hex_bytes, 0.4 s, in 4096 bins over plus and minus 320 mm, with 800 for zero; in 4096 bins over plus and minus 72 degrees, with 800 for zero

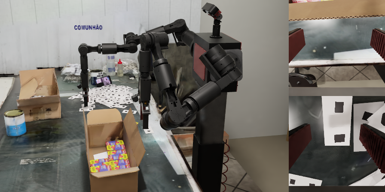R -387 813 2083, 0 100 0, -9 0 100, 67. L -1 608 1309, -1 100 -1, -12 1 99, 86. Camera 862, 0 34 94, 100 0 0

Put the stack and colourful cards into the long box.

80080080080080080032D84F97A8027D37D976B000
